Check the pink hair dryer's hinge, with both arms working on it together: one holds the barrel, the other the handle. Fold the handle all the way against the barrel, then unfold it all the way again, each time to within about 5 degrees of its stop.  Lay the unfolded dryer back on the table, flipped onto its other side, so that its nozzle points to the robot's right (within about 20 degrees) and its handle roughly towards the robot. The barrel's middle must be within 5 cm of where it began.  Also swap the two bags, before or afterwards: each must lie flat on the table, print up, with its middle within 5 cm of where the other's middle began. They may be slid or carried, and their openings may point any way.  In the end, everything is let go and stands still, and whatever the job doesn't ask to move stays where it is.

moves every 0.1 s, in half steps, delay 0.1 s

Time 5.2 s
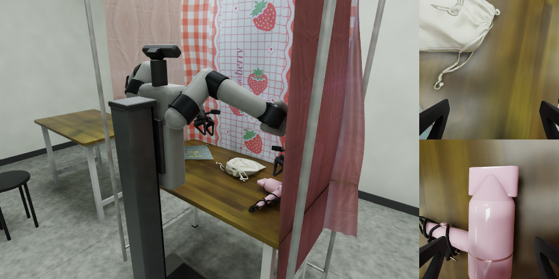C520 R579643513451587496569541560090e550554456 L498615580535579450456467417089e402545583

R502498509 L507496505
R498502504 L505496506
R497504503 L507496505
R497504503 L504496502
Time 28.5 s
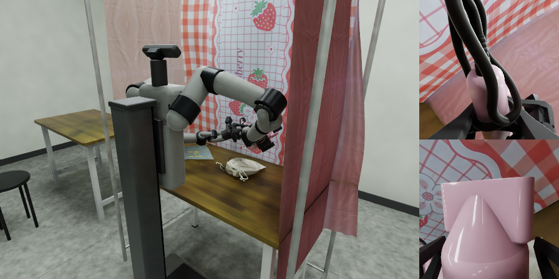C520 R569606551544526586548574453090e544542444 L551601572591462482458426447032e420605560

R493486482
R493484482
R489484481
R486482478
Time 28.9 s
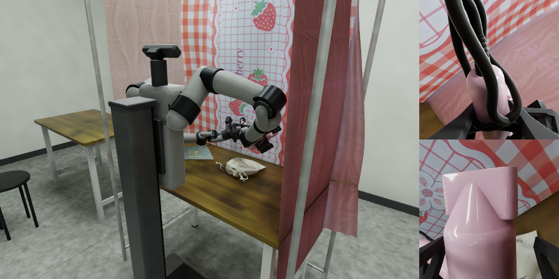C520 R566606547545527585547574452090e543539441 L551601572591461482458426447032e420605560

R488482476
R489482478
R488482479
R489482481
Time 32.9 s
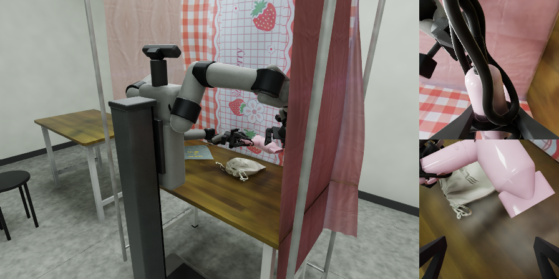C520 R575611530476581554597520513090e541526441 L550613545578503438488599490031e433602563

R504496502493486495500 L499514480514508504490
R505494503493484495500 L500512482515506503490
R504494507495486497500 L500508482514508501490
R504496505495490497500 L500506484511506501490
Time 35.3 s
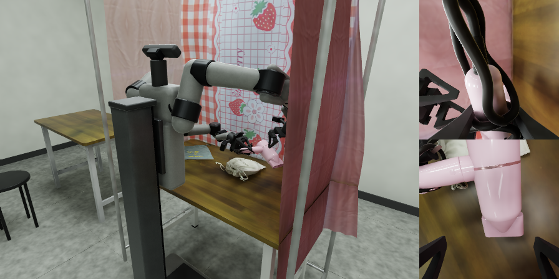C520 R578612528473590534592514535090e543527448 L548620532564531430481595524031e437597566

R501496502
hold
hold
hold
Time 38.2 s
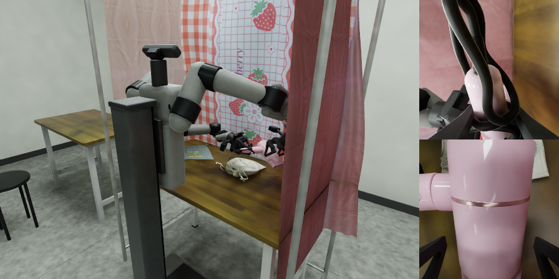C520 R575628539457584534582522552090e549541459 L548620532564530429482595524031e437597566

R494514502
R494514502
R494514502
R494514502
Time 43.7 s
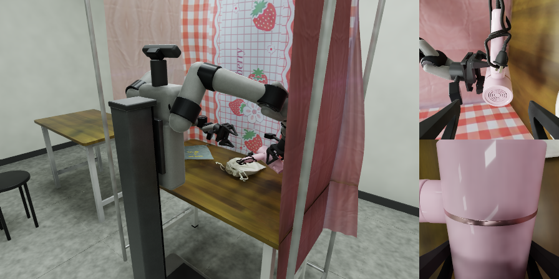C520 R574635531466591525579513560066e548540456 L532614553567529431476596516067e421589575

R503510469497492487490 L482516525493490511500
R504510471497492487490 L484514527492490509500
R502508480498494491490 L490510522494492508500
R502508480498494491490 L487514522495492510500
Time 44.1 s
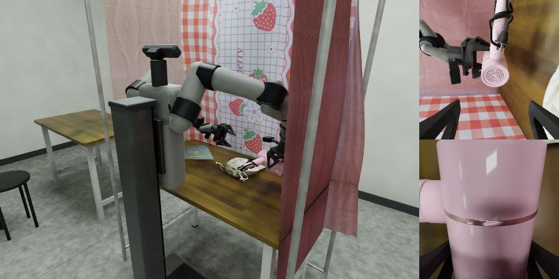C520 R575636526471594521576509564066e547538453 L529615557570528434470595510067e418586576

R502508475498492488490 L485514523493490511500
R501510470497490487490 L483518530492488512500
R501512467495490488490 L482520528492490512500
R501510470495490488490 L482520528493490511500
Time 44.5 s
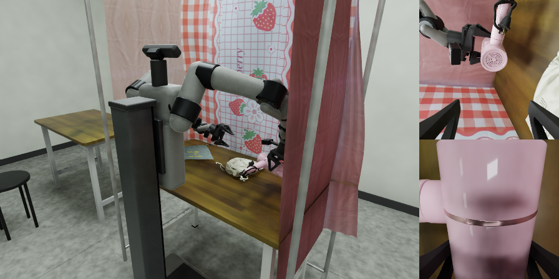C520 R575638521477596518573505568066e546536451 L527617561572528437465594502067e415585577

R502506480498494491490 L486516520496492508500
R502508480499494493490 L486514520495492510500
R502512477499492490490 L485516523492490512500
R500514472497492490490 L482520528492490512500
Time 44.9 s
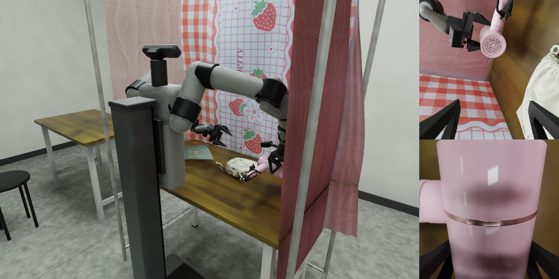C520 R576638517482597515570502572066e545535450 L525618565574529439460592496067e413583578

R500514472497492490490 L480520530492490512500
R501512476498492488490 L482518528492490512500
R500508482499496493490 L487514519496492508500
R498518488499496496490 L489512517498494507500
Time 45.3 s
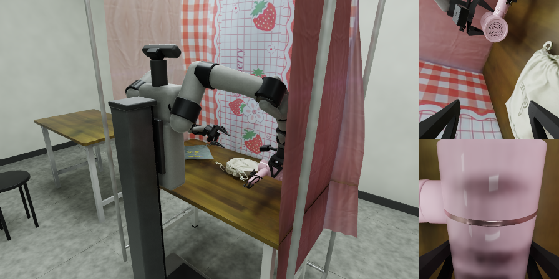C520 R576641513487598512566499575066e545534448 L523621570576530442455589488067e411582578

R499528490 L489510515495494507500
R497536487499496496490 L489512515494494508500
R496536485 L487514516496494508500
R495532488 L487512516496494508500
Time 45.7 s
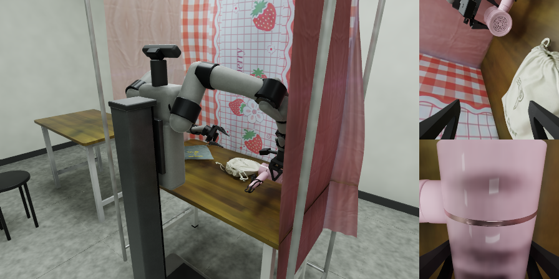C520 R577644511490599512565498576066e545535448 L521622573577530444454587483067e410581578

R498530491 L491508511498496507500
R498528494 L494508505
R497524497 L497506503
R496522498 L496506501
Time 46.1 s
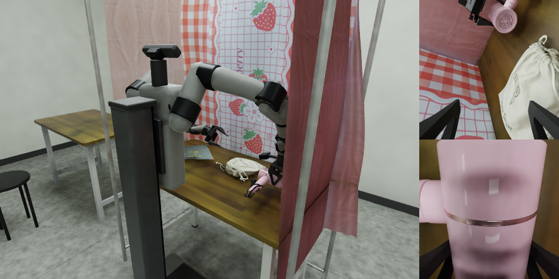C520 R576649510490599511565499576066e546538449 L521622574578532445452586481067e409580578

R499520498 L496506501
R500518500 L496506501
R500516500 L496504501
R501514502 L498500501
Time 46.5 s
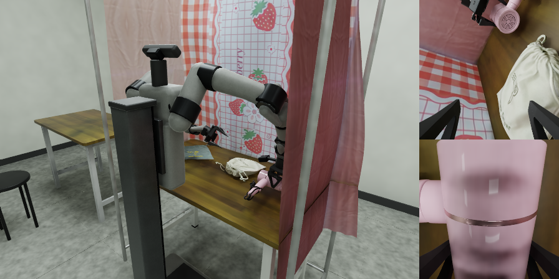C520 R576652509489599510565499576066e546540450 L520623574577532446451585481067e409580578

R501512502
R502512499
R502512499
R500512500
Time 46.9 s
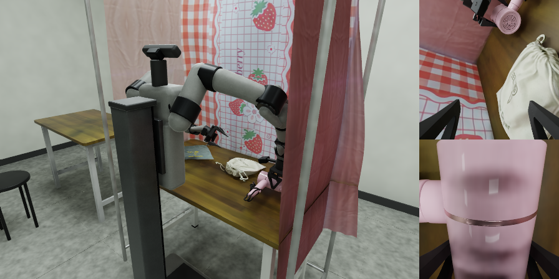C520 R576653510489599511565499576066e546541451 L520623574577533446451585481067e409580579

R500514500
R501514502
R501512502
R500512500
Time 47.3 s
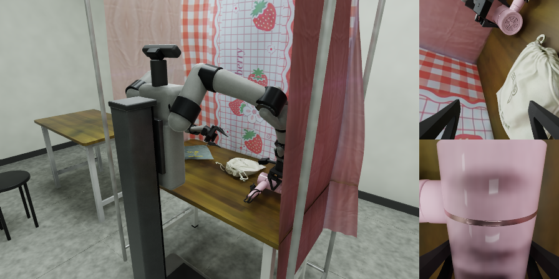C520 R576655510489599511565499576066e547542451 L520623574577533446451585481067e409580579

R500512500
R502514499
R500510500
R500506500
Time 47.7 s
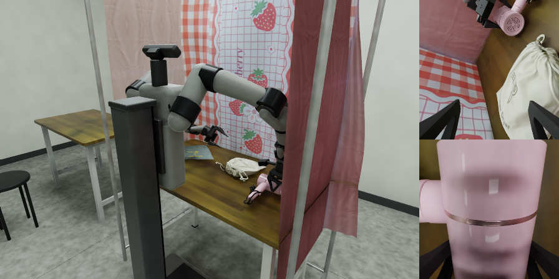C520 R576657510489599511565499576066e547543452 L520623574577533446451585481067e409580579

R501504502
R501504502
R500504500
R502504499
R499504498
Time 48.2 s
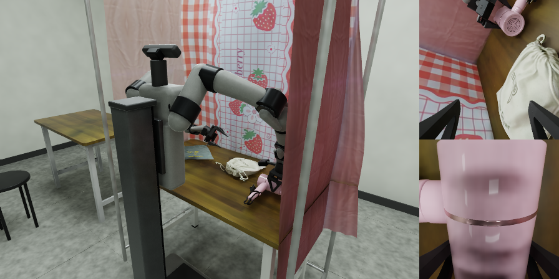C520 R576657510490599511565498576066e547543452 L520623574577533446451585481067e409580579

hold
R500506500
R499508498
R499510498
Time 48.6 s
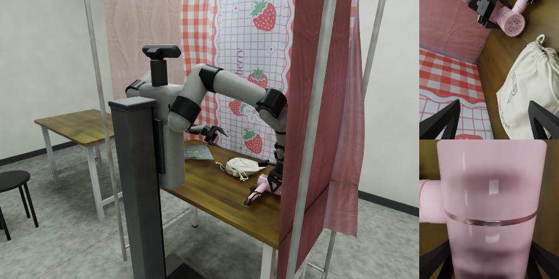C520 R576658510490599511565498576066e547544452 L520623574577533446451585481067e409580579

R500510500
R501508502
R501508502
R498510501
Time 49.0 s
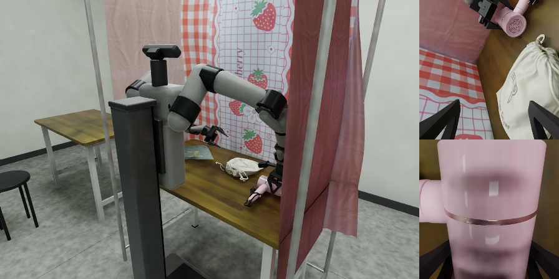C520 R577659510490599511564498576066e547545453 L520623574577533446451585481067e409580579

R500500500
R500500500
hold
hold
R499502498500500500525
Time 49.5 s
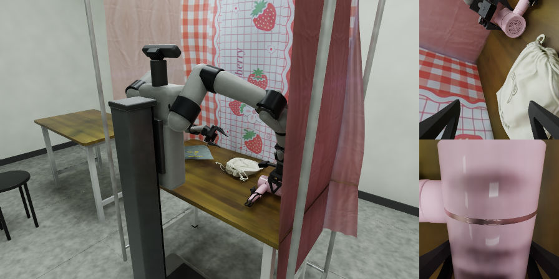C520 R577659510491599512564497576066e547545453 L520623574577533446451585481067e409580579

R497502500500500500525
R499502498500500500522
R499502498500500500505
hold
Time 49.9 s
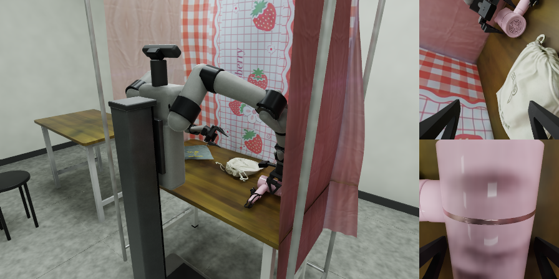C520 R577659510491599512564497576089e547545453 L520623574577533446451585481067e408580579

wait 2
R502490499 L495504510497498503496
R502480496 L490508519494494505500
R502472496 L485514526492490509500
R505470490 L484516524492490509500
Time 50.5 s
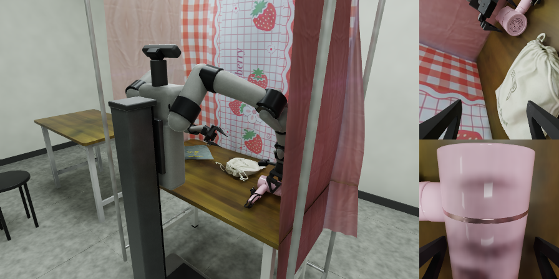C520 R577657511491599513564496577090e547543452 L519624577578533447450583477063e408579579

R498472488 L485514526492490509500
R495474488 L485514529492490509500
R498476488 L487512524494492508500
R498478488 L487512524494490508500
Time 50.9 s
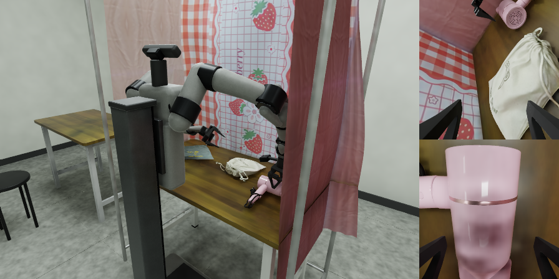C520 R578651511492599513564495577090e546540450 L516626581579534450447579469063e406578579

R495476491 L487512524492490509500
R494476492 L484514527492490509500
R495476491 L485514529492490509500
R497478490498500504500 L485514526492490509500
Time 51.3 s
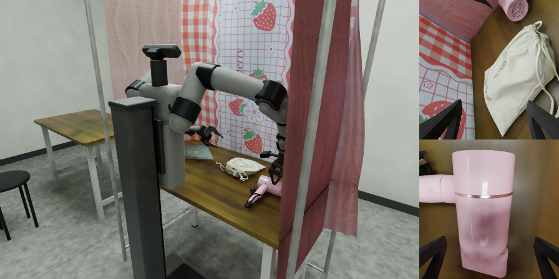C520 R578646511492599513564495577090e545536449 L514628586581536453445573461063e405576579

R490486498498498507500 L485514526492490509500
R485490510501496507500 L486512527492490509500
R483492517502494509500 L485512529492490509500
R482490523502494509500 L484512527492490509500
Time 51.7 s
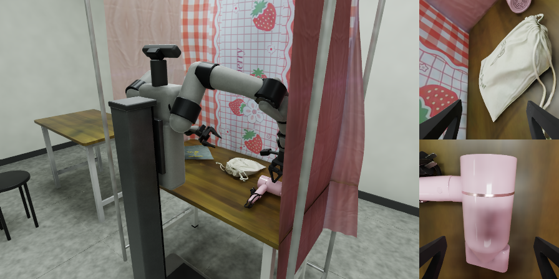C520 R577643511488598513563497578090e545535448 L512630591582538456443567452063e404575579

R482490523501496507500 L485514526493490511500
R483494520501496507500 L487514524494492508500
R482496523502494509500 L487510524494492508500
R481498527503492510500 L487510524494490508500
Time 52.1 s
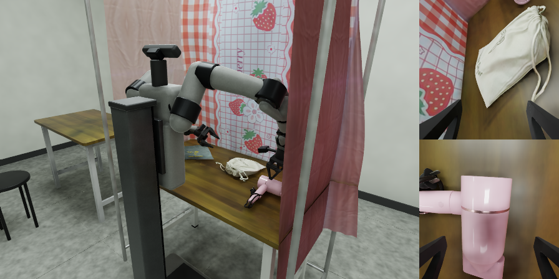C520 R574642515484598514560499580090e545536449 L509633595582541459442561445063e403574580

R481502524502494509500 L488508523494490508500
R480504520502494509500 L487510522492492506500
R481502518502494509500 L488512520494494505500
R483500517502496509500 L488512520495492507500
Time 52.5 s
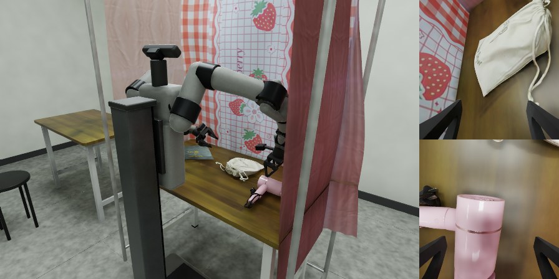C520 R571642521478596516556499583090e546537451 L506634600582543462443555439063e402573580

R481500521502496509500 L490510519494492508500
R478502524501494510500 L488508523494492508500
R478502524501494510500 L488510523494492508500
R480500522502494509500 L487512524494490508500
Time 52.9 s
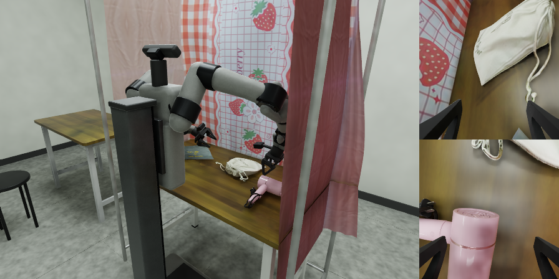C520 R567642525473595517553500585090e547539454 L505636604582546464444549433063e402572580

R483500517501494507500 L488510520494492505500
R483500517502494509500 L487510519492492506500
R483500520502494509500e504520505 L487510522494492508500
R481502521502494509500 L487510524494492508500
